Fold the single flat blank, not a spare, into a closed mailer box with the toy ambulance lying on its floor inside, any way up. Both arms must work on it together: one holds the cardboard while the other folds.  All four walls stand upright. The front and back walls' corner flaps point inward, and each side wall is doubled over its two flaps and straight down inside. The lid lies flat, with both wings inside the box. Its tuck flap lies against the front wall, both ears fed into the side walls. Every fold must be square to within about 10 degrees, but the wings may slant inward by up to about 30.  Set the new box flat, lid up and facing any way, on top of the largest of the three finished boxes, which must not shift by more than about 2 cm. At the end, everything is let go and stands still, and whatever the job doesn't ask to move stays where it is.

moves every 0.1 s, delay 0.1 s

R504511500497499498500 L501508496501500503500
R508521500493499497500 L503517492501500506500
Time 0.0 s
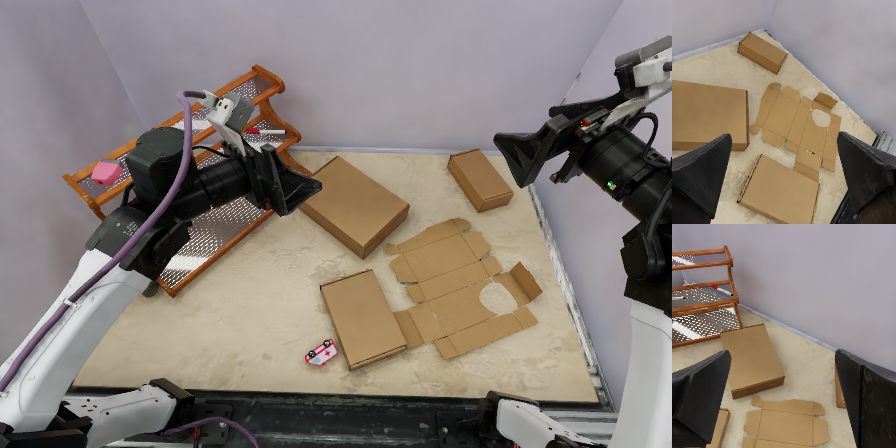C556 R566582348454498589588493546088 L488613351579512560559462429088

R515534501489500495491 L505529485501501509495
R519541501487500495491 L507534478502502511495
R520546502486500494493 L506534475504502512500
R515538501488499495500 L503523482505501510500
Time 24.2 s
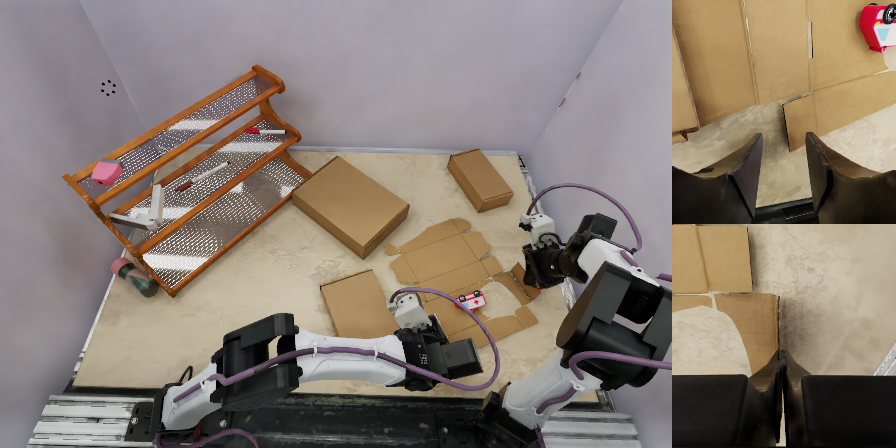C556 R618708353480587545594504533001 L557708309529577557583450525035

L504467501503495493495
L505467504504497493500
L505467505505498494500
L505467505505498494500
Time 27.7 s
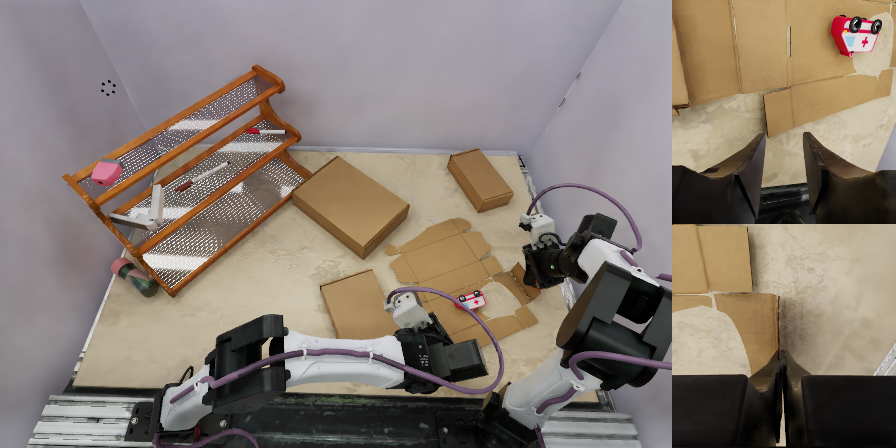C556 R618708353480587545594504533001 L557701309530574561577444530031

L508526498
L507524499
L508520500500501500500
L510513502
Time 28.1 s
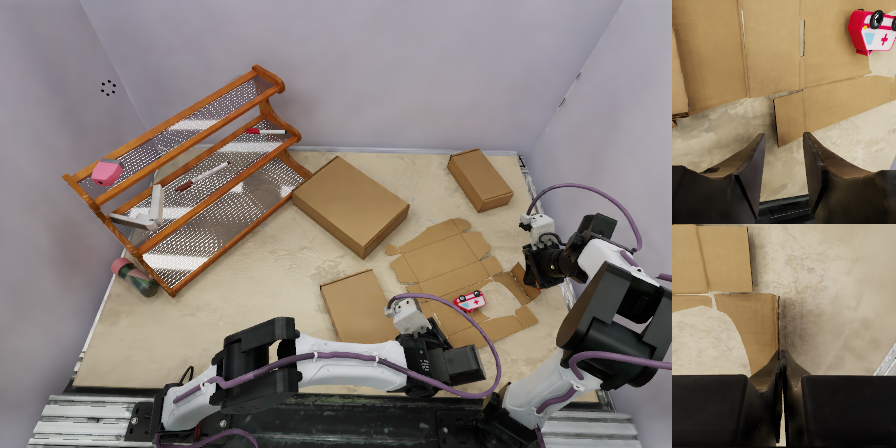C556 R618708353480587545594504533001 L558708309530574560578444530031

L512509503
L514503504
L516497505500500499500
L515495506
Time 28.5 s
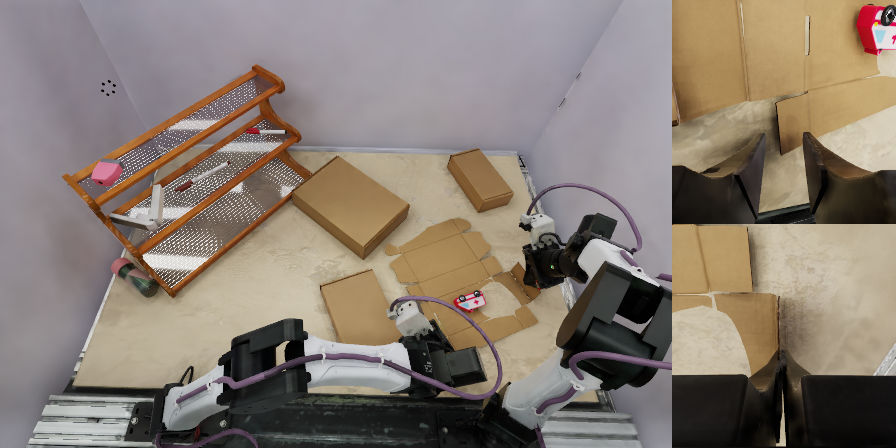C556 R618708353480587545594504533001 L560710309530574560578444530031

L512493506
L510492506
L510493506
L509496505
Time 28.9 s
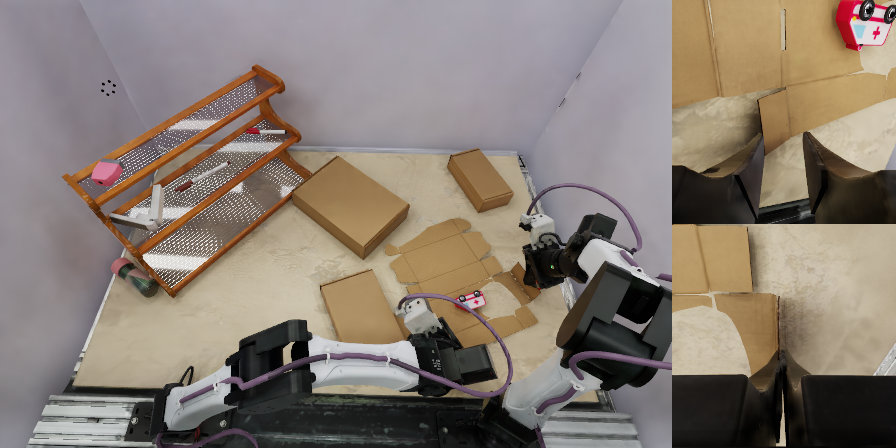C556 R618708353480587545594504533001 L565708309531573560577443530031

L507500505500501501500
L501505504500501501486
L498508503500501501486
L497509502501500501490
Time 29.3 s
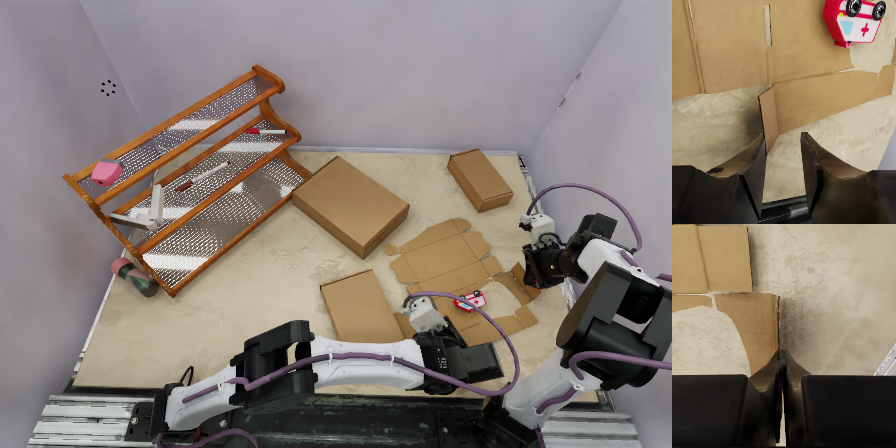C556 R618708353480587545594504533001 L567707310532573560576443530022

L496511503501500501495
L497509503
L499506505
L501503505501500500500
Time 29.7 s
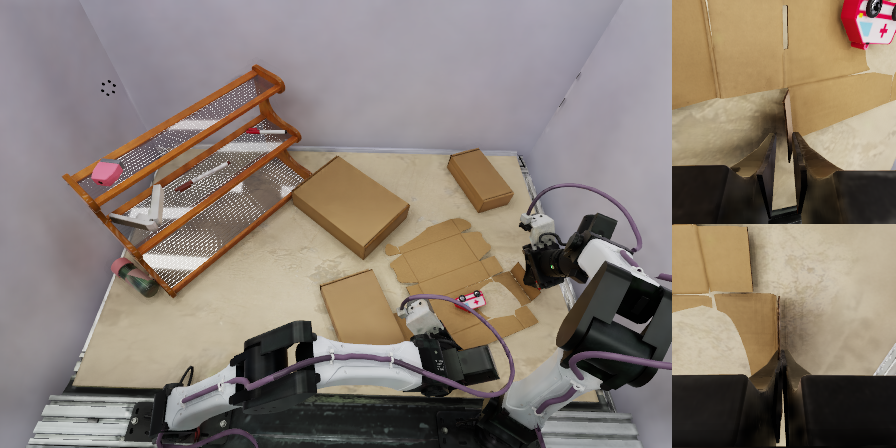C556 R618708353480587545594504533001 L565710309530574560577444530013

L502499505
L503498506
L503498506
L503498506
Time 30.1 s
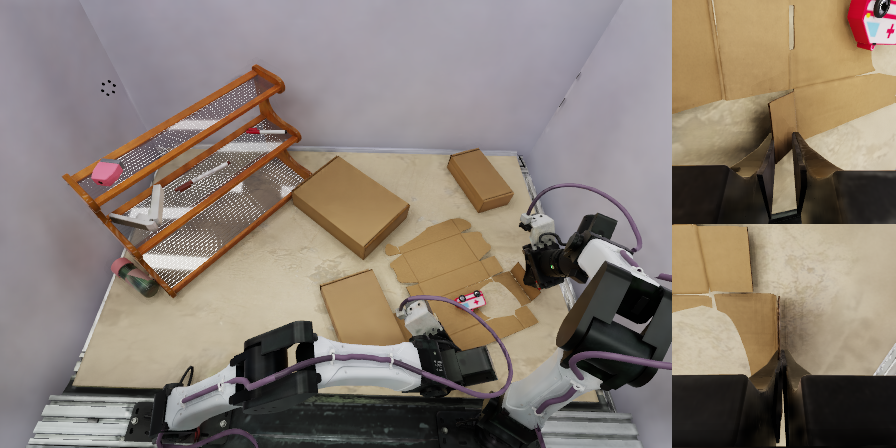C556 R618708353480587545594504533001 L564711309530574560578445530013

L503498506
L503498505
L503498505
L503498505
L502499503
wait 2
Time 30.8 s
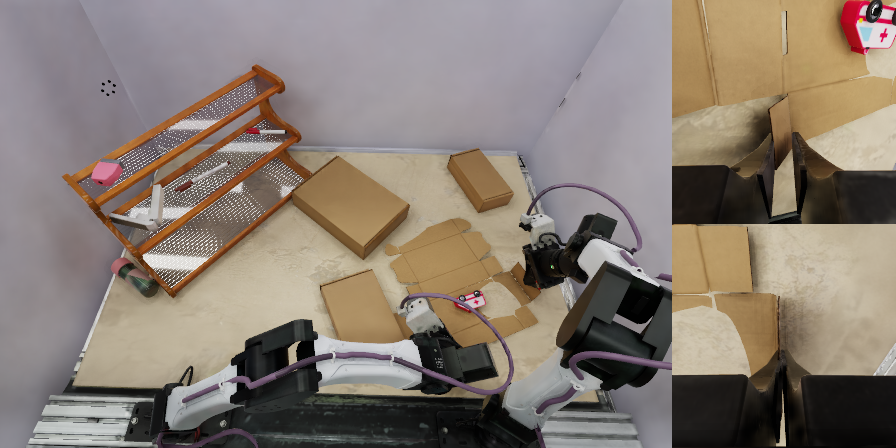C556 R618708353480587545594504533001 L565711310530574560577444530013

hold
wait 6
L500500500500500500488
L500500500500500500488
L500500499499501499494
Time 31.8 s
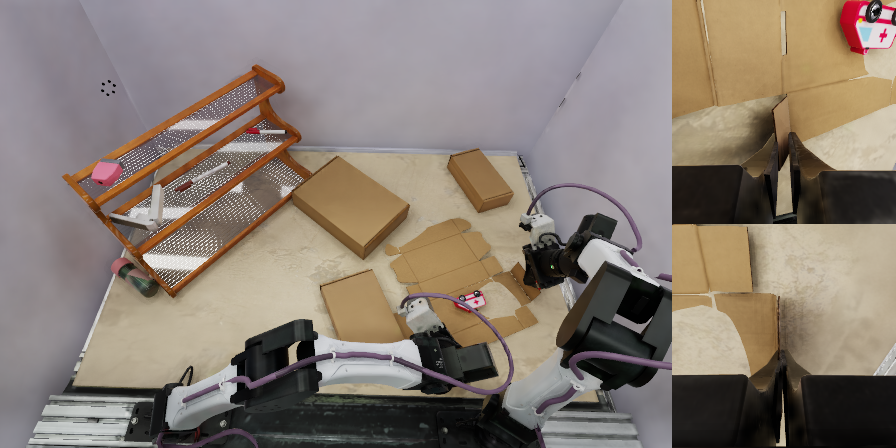C556 R618708353480587545594504533001 L565711311531574560577444529004

L499502498
L499501497493501498500
L499500497488501496500
L499499497481502493500
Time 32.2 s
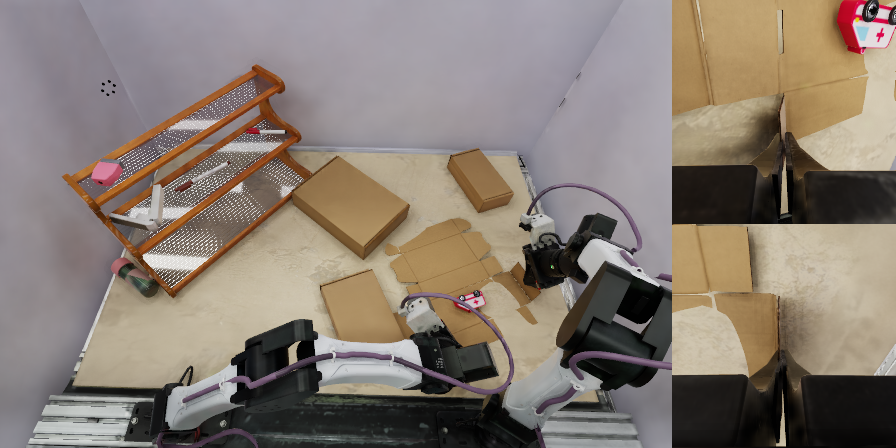C556 R618708353480587545594504533001 L566711311531574560577443530001

L499497497475502491500
L497496498472501489500
L496496498471501488500
R499501498 L495496497471501488500
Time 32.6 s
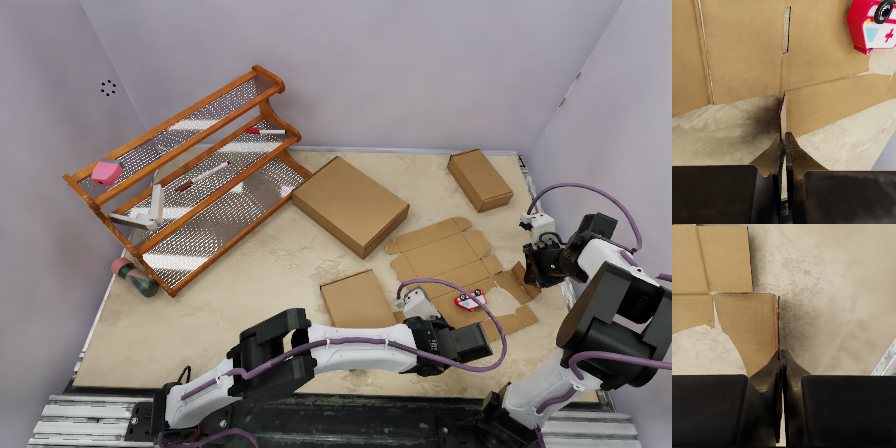C556 R619708354481587546594503533001 L566710312536580549575444537001

R499501498 L495496498471501489500
R499500498 L495496499471500489500
R499501498 L494497499472500490500
R498501498 L494498500476499491500
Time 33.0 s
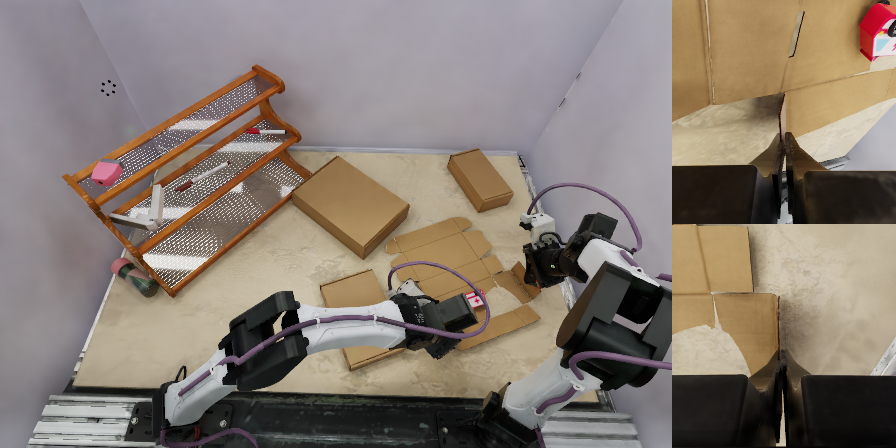C556 R619708354481587546594503533001 L566708313544586526569449551001

R498501498 L493499501479499493500
R499501498 L493501500486498496517
R499501498 L493502500491498498517
R499500498 L493501500494498499528
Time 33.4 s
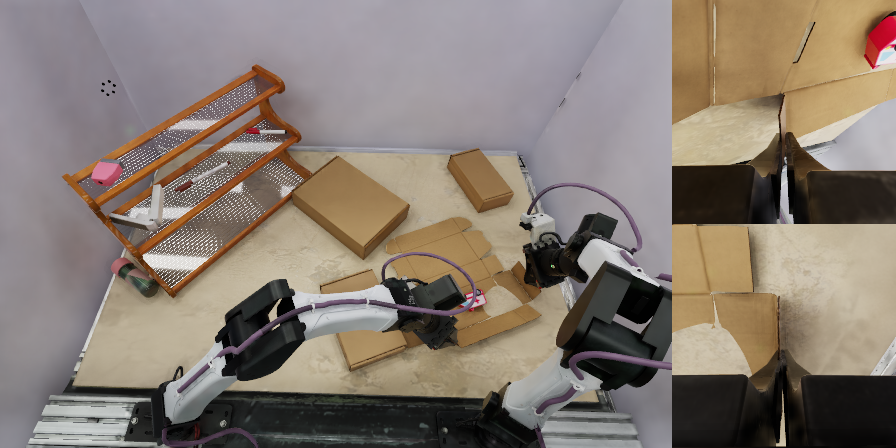C556 R619708354481587546594503533001 L565708315549586513566454559009

L495497497495500499514
L495492500495500499510
L494487503495500499500
L496485505495500499500
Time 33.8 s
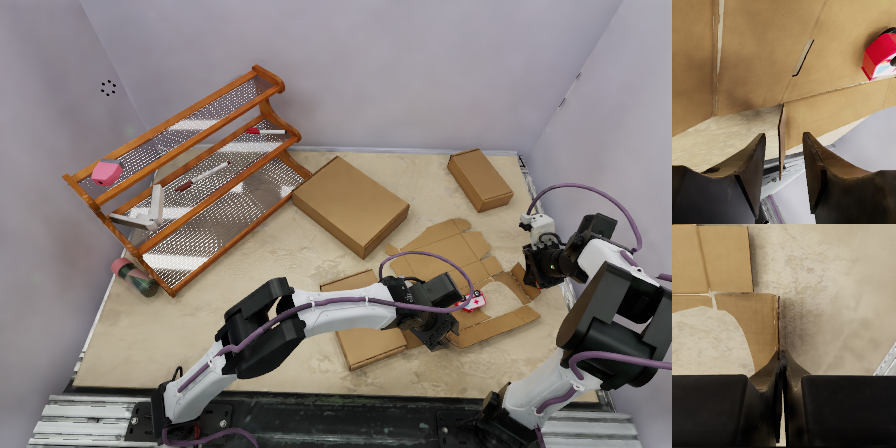C556 R618708353480587545594504533001 L564709316548587513566455560030

L499482506495500499500
L505481505496500498500
L508486503496501498500
L507495501496501500500
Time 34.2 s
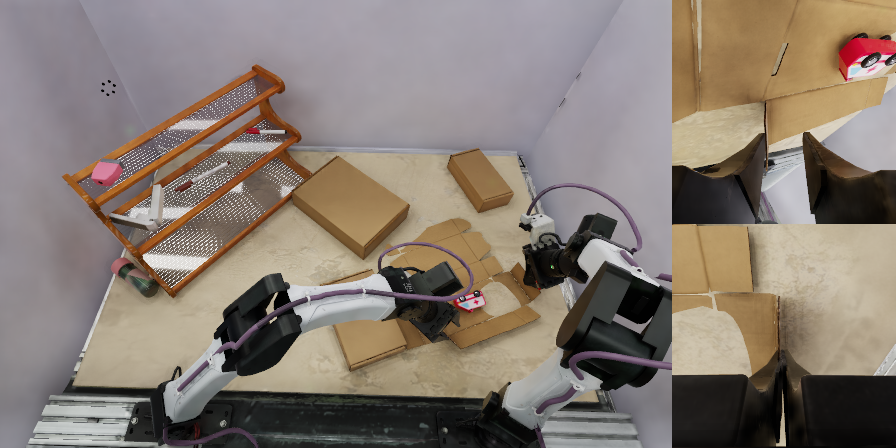C556 R618708353480587545594504533001 L565704320549586513564454561030

L506502500495501501500
L502504499495501501500
L501501498496501501500
L498498497496501500500
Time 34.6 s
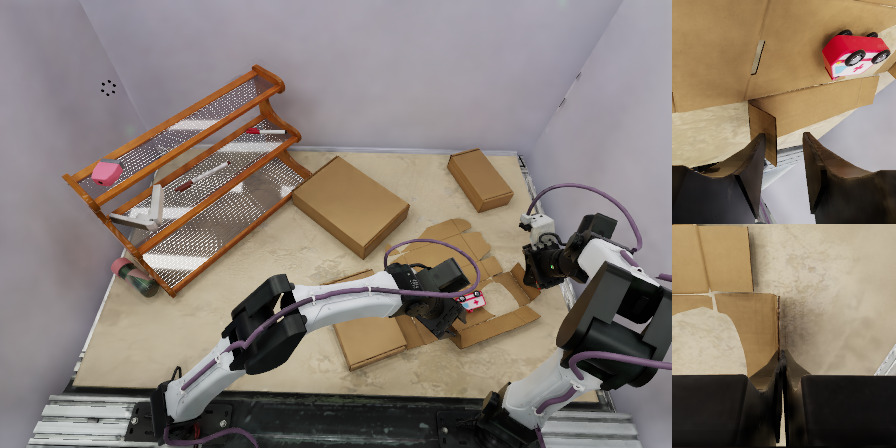C556 R618708353480587545594504533001 L568704321549586513564454561030

L498496497496502499500
L493494497496502499500
L489493497496502499500
L483490496497502499500
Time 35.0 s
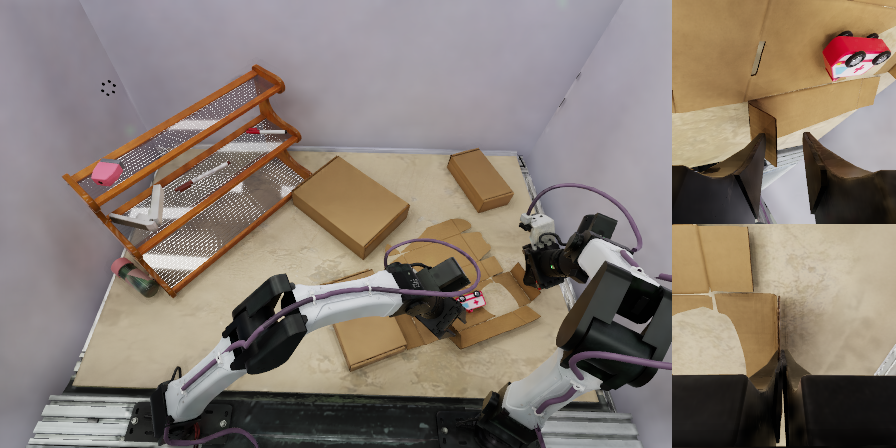C556 R618708353480587545594504533001 L567704321549586513564454562030

L478486495497502499500
L474475496499502497500
L473463499501502494500
L473463508507503495500
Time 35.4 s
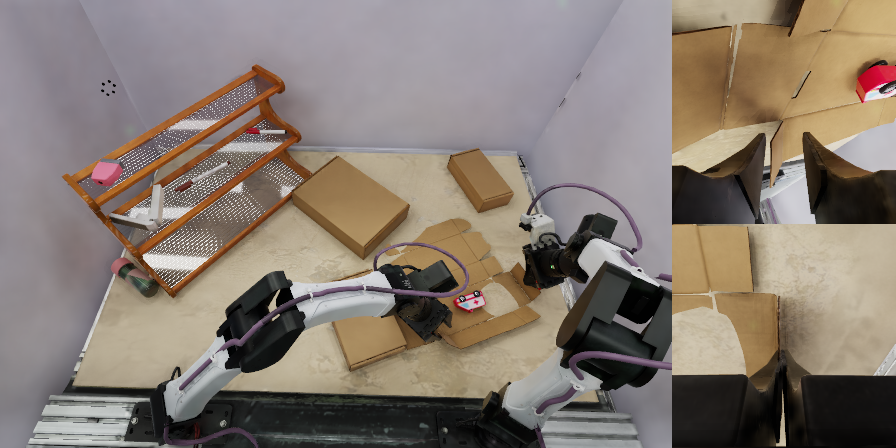C556 R618708353480587545594504533001 L559708321543590511567460562030

L475467517512503497500
L481476526518504500500
L481484532523504504500
L481487536526504506500
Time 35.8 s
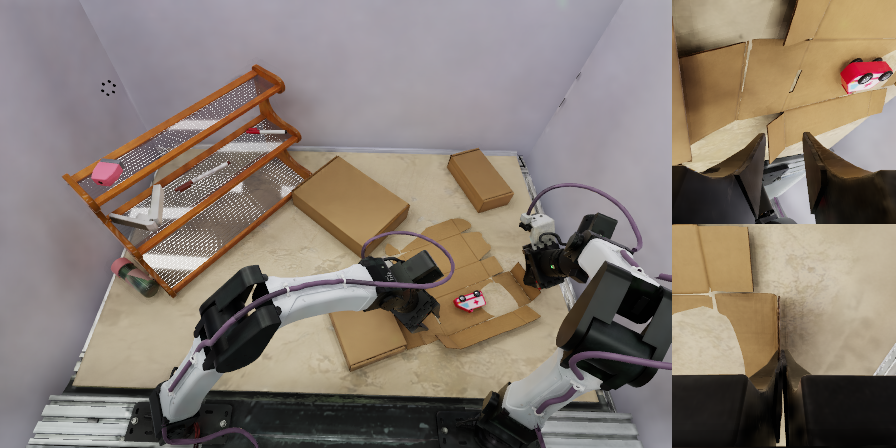C556 R618708353480587545594504533001 L553703325544588518569454557030

L482485536526504506500
L486482529521503503500
L488479527519502502500
L490479524517502501500
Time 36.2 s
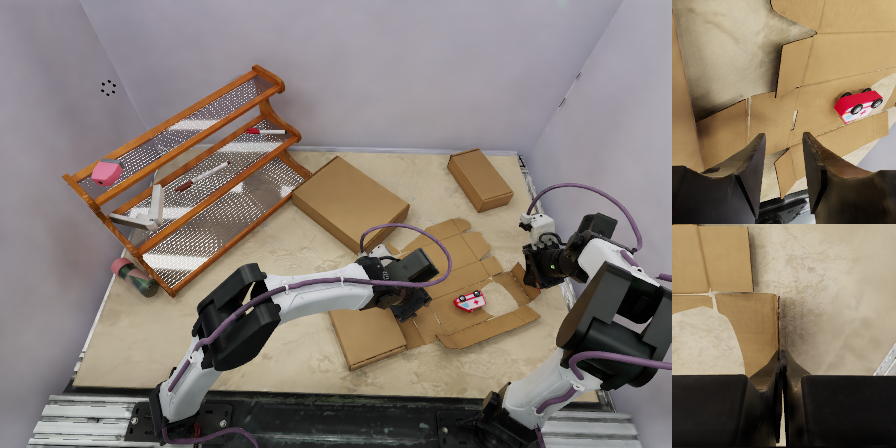C556 R618708353480587545594504533001 L549705333538586534574449544030

L490479522516502501500
L491480520514501500500
L492480516511501499500
L493480514510500499500
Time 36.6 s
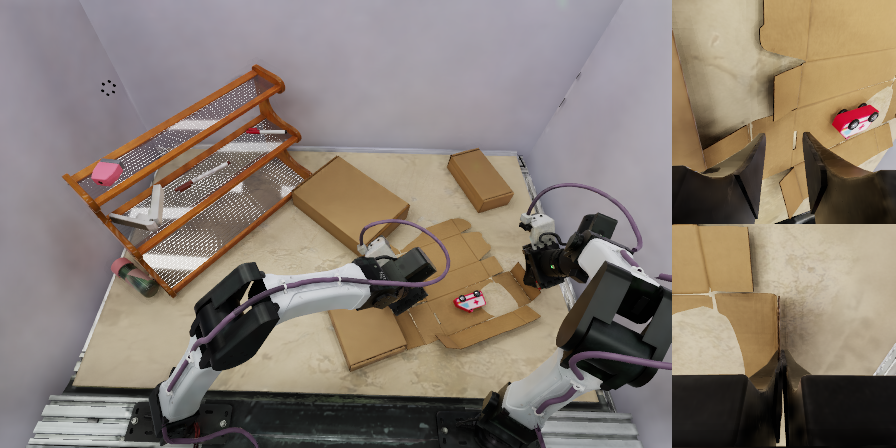C556 R618708353480587545594504533001 L547705338536583544577448536030

L494480513509500499500
L493480513509500499500
L493480512508500498500
L493482509506500497500
